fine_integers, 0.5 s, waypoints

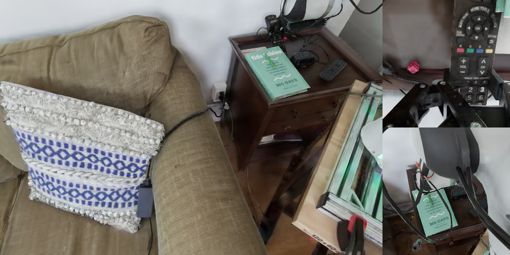R 479 -390 58, 28 -24 -93, 63 78 -1, 51. Camera 245 542 593, 35 -45 -82, -79 -61 0
47944,-39028,5750,9275,26291,-1893,5068

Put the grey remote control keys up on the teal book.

47839,-41756,8110,8524,23941,-2754,1094
